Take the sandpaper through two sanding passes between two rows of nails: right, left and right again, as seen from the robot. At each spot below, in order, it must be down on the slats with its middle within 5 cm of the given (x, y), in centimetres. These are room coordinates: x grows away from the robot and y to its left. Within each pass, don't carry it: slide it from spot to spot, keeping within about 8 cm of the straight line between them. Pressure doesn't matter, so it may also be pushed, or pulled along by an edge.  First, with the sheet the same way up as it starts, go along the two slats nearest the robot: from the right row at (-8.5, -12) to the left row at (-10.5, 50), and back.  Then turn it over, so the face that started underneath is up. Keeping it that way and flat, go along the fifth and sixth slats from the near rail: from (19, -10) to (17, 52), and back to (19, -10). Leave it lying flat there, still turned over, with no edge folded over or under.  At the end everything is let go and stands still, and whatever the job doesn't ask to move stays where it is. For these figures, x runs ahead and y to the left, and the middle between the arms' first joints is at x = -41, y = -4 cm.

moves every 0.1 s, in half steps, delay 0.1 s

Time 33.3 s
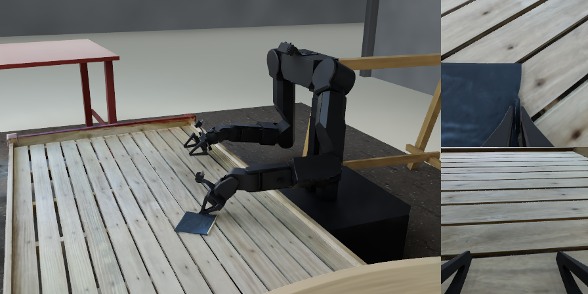C520 R460683751412540473470499595100e571677799 L481693624439578515524500597009e588648619

L461492596502510505492
L462490599502512505492
L462490599501512503492
L462492599501512503492
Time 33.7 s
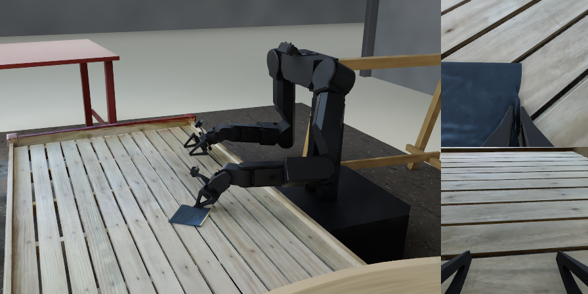C520 R460683751412540473470499595100e571677799 L476693638439578516527501596009e582653625

L460494605503514503492
L461494607504514501492
L461492601502512501492
L461492601501512503492
